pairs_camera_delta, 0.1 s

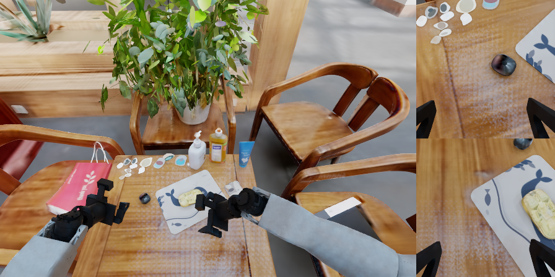R -18 275 714, -68 43 59, 9 -75 65, 88. L -333 233 745, 16 -1 99, 96 23 -16, 88. Base. Camera 829, 0 -69 -72

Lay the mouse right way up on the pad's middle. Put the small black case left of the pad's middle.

R: position x=+6 y=+14 z=-24 rotation rx=-0.1 ry=+1.6 rz=+5.4 grip=+2 | L: position x=-4 y=+13 z=-20 rotation rx=+2.4 ry=-3.4 rz=-6.9 grip=+2 | base forward=+0 left=+0 turn_left=+0.0
